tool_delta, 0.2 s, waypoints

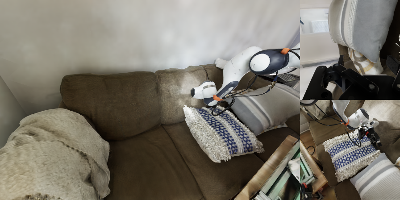R 690 547 872, 96 20 17, -21 98 4, 89. Camera 937, 3 57 82, 100 -6 0

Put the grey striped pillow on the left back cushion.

R500513541496500500500
